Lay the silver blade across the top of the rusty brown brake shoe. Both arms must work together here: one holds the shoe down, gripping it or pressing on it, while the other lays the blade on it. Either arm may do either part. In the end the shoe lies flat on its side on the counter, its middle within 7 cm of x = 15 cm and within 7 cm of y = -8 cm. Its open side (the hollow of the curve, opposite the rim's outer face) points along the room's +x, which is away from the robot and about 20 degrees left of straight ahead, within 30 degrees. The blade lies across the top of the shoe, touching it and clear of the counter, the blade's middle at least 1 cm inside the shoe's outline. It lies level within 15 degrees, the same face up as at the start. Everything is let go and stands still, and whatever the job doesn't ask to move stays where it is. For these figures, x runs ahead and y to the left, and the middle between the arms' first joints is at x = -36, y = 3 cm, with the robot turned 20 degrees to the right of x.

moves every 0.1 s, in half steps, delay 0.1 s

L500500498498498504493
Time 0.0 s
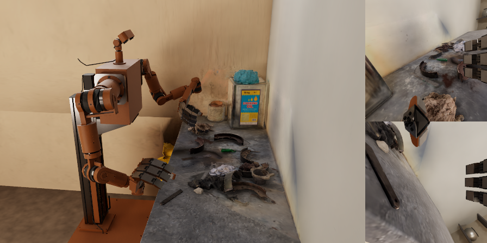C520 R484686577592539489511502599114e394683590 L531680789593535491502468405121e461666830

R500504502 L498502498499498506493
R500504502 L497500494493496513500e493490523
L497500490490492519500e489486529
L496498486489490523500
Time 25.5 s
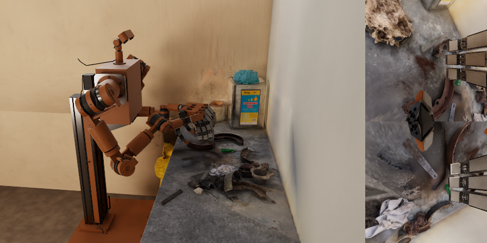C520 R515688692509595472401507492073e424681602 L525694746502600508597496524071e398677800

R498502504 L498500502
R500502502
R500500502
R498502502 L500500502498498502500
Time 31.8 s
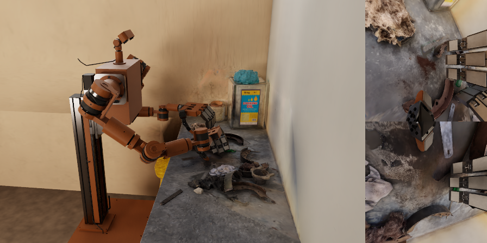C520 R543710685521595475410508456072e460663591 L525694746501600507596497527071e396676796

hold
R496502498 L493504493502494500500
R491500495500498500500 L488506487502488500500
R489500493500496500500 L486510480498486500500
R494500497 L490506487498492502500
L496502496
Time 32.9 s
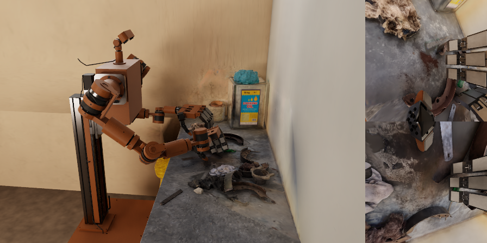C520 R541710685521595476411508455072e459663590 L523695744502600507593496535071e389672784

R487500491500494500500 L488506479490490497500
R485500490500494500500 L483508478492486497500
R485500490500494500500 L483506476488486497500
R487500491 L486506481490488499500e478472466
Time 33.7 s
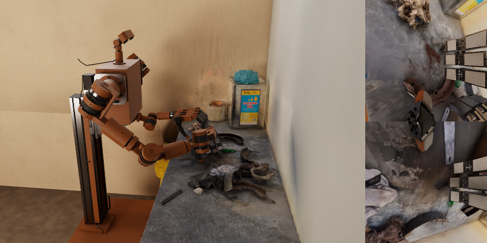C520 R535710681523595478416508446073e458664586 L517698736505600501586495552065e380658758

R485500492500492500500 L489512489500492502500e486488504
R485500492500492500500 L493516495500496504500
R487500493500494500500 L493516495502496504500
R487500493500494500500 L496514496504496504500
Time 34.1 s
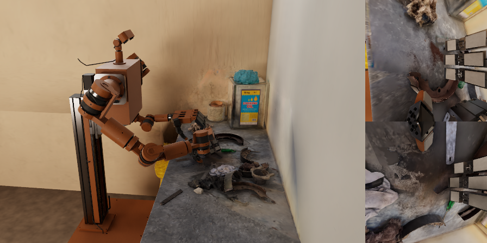C520 R532710680525595479419508441073e459664585 L515701734504600502582496556065e378654755

R489500493 L498512496502496504500
R494500497 L498506496
R496500498500496500500 L498508498502500502500
R494500497 L500510500e499514522
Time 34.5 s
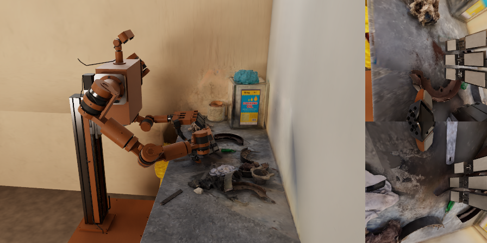C520 R530710679525595480421508439073e458664584 L514702733502600503581496558065e377653754

R494500497500496500500e495504507 L500512500504500502500e499514524
R494500497e495504507 L498512500
R496500498 L500510502502500504500
R496500496500498498500 L500508500
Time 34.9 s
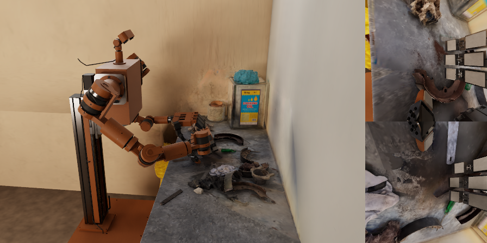C520 R528710678525595481423508437072e458664585 L514705733500600506581496558065e378655757

R496500498 L500506500502500502500
R496500498500496500500 L500506500
R496500498 L500504500502500502500
L500504500
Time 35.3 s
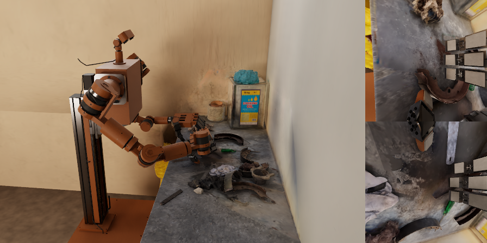C520 R527710677526595481424508436072e458664584 L513707734498600507581497558065e378655757

R498500498 L500506500
R498500498 L500504500502500500500
R498500498500498500500 L500504500502500502492
R496500498 L500504498502500502492e501504508
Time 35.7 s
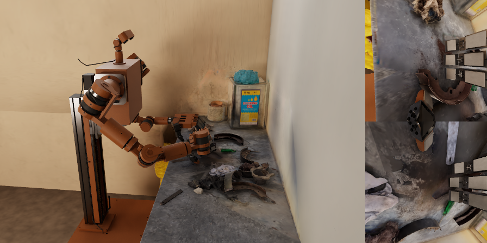C520 R527710677526595481424508435072e458664584 L513708734498600509582497558060e378655757

R496500496500496500500 L500504500
R496500496 L500504498
L500506500502500502500
R498500498500498500500 L500506500
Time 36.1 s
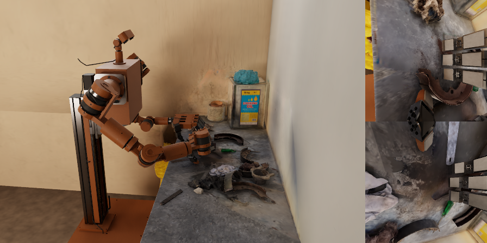C520 R526710677527595482426508433072e458664584 L514709734497599510582497558056e378656757

R498500498
L500502500500500500489
L500502500500500500489
hold
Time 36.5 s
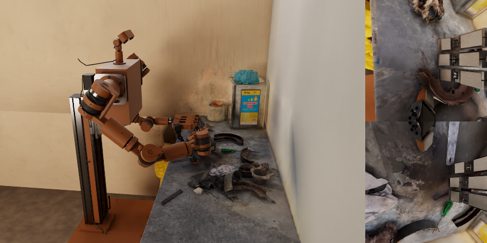C520 R525710677527595482426508433072e458664584 L513709734497599510582497558044e378656757

hold
hold
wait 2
L500500500500500500490
L500500500500500500490
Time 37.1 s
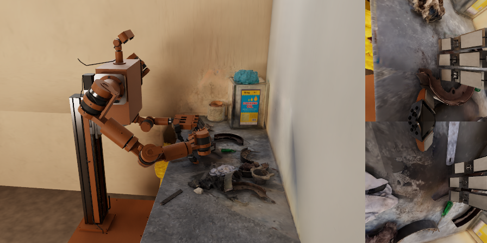C520 R525710677527595482426508433072e458664584 L513710734496599510582497558038e378656757

hold
hold
hold
hold
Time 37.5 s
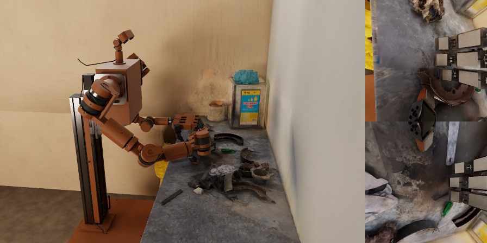C520 R525710677527595482426508433072e458664584 L513710734496599511582497558033e378656757

hold
L500500500500500500494
L500500500500500500494
hold
hold
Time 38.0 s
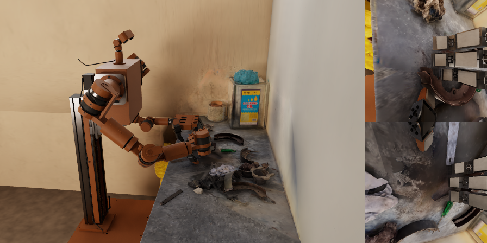C520 R525710677527595482426508433072e458664584 L513710734496599511582497558026e378656757

hold
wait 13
R496500498500498500500
R491500495
R483500492500492500500
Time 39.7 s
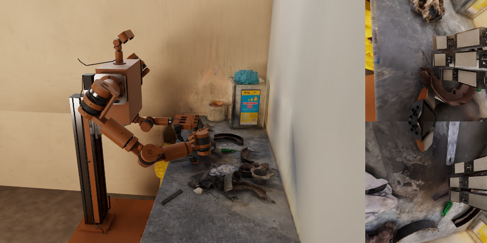C520 R525710676527595483427508432072e458664584 L513710734496599511582497558026e378656757

R479500488500490500500
R485500492500494500500
R487500493500494500500
R483500492500492500500
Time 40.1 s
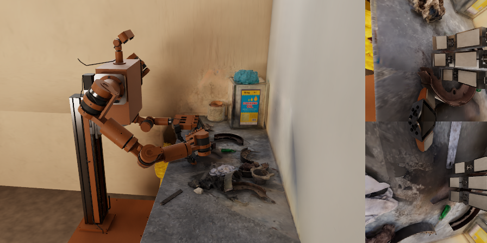C520 R521710674528595484431508428072e458664582 L513710734496599511582497558026e378656757

R483500492500492500500
R487500493500494500500
R489500495500494500500
R487502495500494500500
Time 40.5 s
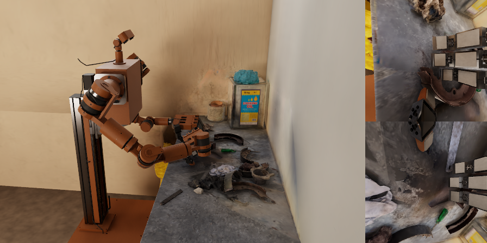C520 R518710673529595485435509425072e458664581 L513710734496599511582497558026e378656757

R487500495500494500500
R489500495
R489500495500496500500
R492500497
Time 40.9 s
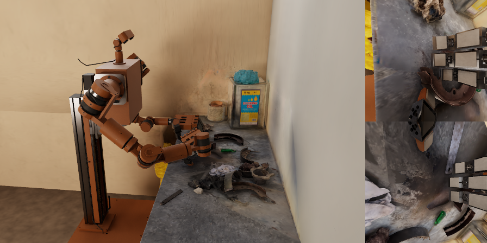C520 R516710672530595487437509423072e458663581 L513710734496599511582497558026e378656757

R492500497500496502500
R494500497
R494500497498498500500
R494500499500496500500
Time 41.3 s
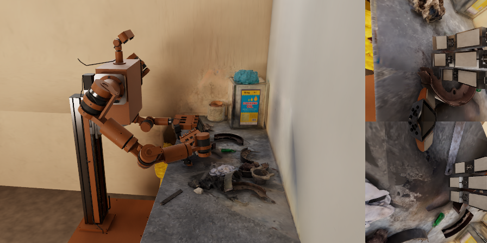C520 R514710671529595487439508421072e458663580 L513710734496599511582497558026e378656757

R494500499e497504510
R494500499e495506509
R496500498500498500500
R496500498
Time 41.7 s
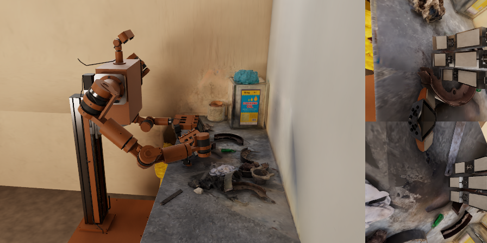C520 R513710671530595488440508420072e457664581 L513710734496599511582497558026e378656757

R496500498
R496500498500498500500
R496500498
R496500498500498500500
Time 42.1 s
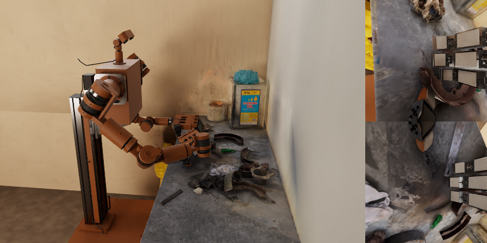C520 R512710670530595488442508419072e457664581 L513710734496599511582497558026e378656757

R496500498
R496500498500498500500
R496500498
R496500498500498500500
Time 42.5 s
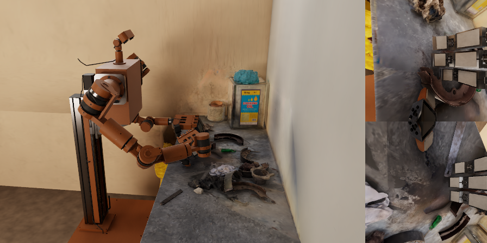C520 R512710670530595489443508419072e457664581 L513710734496599511582497558026e378656757

hold
hold
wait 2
R500492500
R502484502
